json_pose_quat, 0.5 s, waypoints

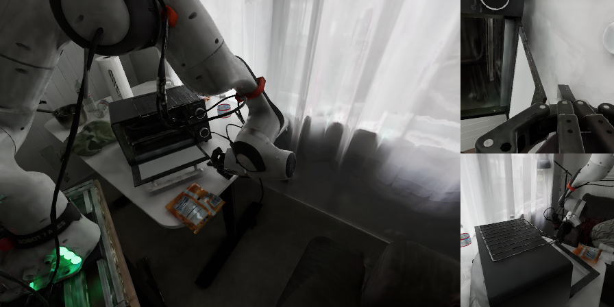R 463 49 36, -24 87 -43, 12 -41 -90, 0. Camera 197 -503 565, 42 65 -63, 81 -59 -7
{"arm": {"position": [0.463, 0.049, 0.036], "rotation": [0.531, -0.836, -0.116, 0.072], "gripper": 0.000}}

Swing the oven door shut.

{"arm": {"position": [0.463, 0.062, 0.077], "rotation": [0.532, -0.836, -0.116, 0.073]}}
